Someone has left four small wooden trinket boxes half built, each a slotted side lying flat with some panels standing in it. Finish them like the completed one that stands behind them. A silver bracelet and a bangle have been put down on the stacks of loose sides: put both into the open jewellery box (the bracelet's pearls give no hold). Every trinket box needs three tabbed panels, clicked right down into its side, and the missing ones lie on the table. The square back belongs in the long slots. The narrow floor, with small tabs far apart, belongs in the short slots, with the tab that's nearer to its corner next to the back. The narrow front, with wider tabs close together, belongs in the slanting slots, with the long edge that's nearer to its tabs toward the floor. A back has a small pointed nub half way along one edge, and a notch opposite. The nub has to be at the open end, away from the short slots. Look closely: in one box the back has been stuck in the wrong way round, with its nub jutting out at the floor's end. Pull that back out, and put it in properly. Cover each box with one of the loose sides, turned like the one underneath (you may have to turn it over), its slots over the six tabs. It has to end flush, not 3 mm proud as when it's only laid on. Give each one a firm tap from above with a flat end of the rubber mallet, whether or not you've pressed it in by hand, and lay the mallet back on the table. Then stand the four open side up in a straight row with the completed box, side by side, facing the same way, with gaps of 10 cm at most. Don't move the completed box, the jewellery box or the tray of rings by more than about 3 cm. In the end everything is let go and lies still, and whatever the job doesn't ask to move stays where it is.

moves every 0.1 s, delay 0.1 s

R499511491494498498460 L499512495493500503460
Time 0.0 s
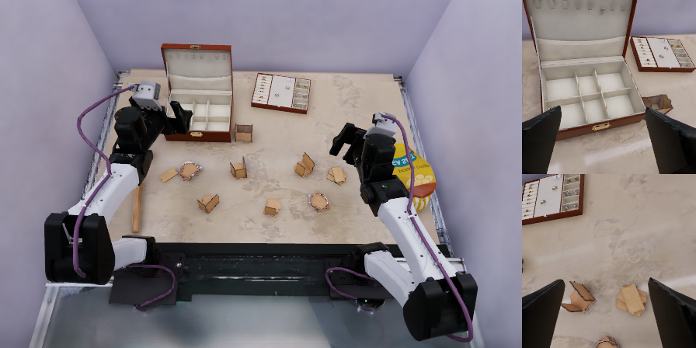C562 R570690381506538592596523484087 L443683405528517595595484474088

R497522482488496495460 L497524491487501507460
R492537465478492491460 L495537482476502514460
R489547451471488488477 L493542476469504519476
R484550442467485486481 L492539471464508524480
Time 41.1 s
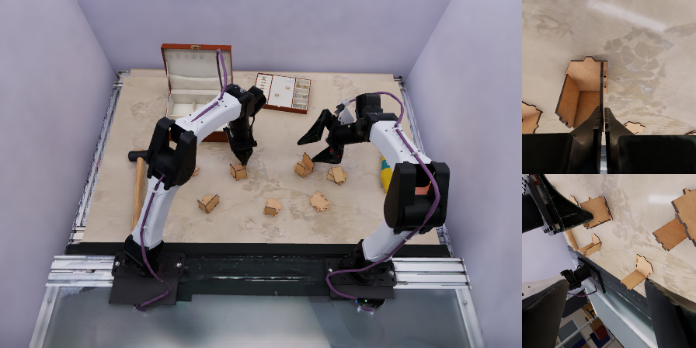C562 R538701379426563524560578481080 L490727381497600496596505527003

L501493501502501497498
L501493501502501497498
L500494501502501497498
L500494501
L500494500
L501494500
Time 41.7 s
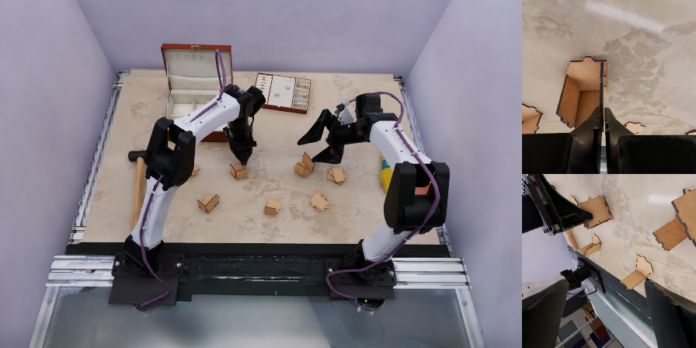C562 R538701379426563524560578481080 L490727382498600497596503527003

L501496499
L500499498
hold
hold
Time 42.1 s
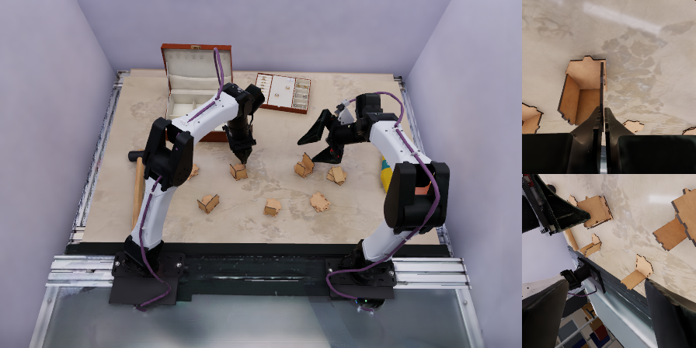C562 R538701379426563524560578481080 L490726382499600498596501527003

hold
hold
L500500498
hold
L501500499500499500498
hold
hold
L501500500500498500498
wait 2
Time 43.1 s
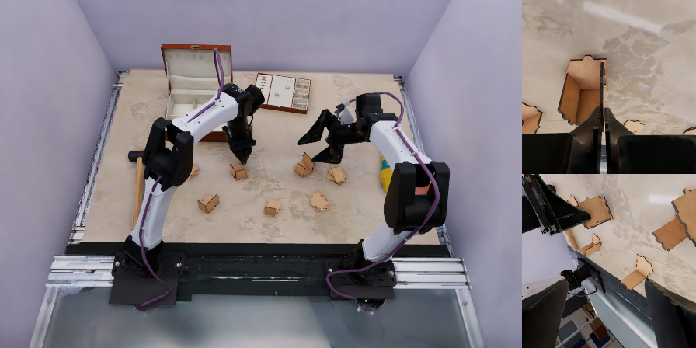C562 R538701379426563524560578481080 L490726382499600498596502527003

L501500500
L501501500501498500498
hold
L501502500
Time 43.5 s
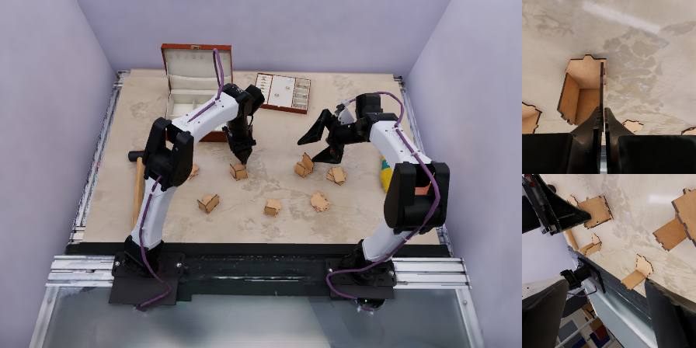C562 R538701379426563524560578481080 L490726382499600498596502528003

L501503502
L501504502
L501505502
L501504502
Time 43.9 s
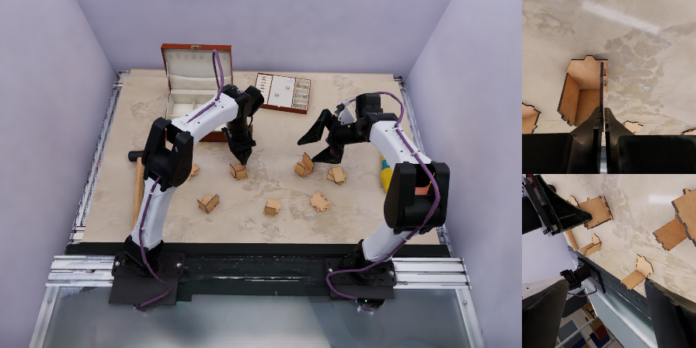C562 R538701379426563524560578481080 L490727381499600498596502530003

L501504502
L500504502
L500503501
L501503502
